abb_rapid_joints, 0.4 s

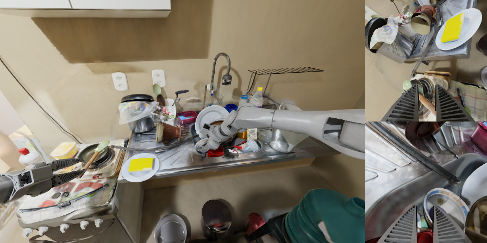R joints 24 -45 -93 -91 50 -45 15, 657 -104 -35, 40 30 -87, 86 -45 25, 33. L joints 107 41 -52 -115 0 -14 -44, 427 461 98, 78 -28 -55, -62 -38 -69, 35. Base. Camera 53 26 567, 83 0 -55, -1 -100 -1
T_ROB_R: MoveAbsJ [23.5,-44.9,-92.6,-90.9,49.6,-44.9,14.8], vmax, fine, tool0;
T_ROB_R: g_MoveTo 33.5;
T_ROB_L: MoveAbsJ [107.4,41.2,-52.5,-115.1,-0.5,-13.5,-43.6], vmax, fine, tool0;
T_ROB_L: g_MoveTo 34.9;
Set_base [0.0,0.0,0.0];

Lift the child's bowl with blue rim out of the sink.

T_ROB_R: MoveAbsJ [21.9,-39.7,-92.6,-85.1,49.5,-45.1,13.3], vmax, fine, tool0;
T_ROB_R: g_MoveTo 35.1;
T_ROB_L: g_MoveTo 36.8;
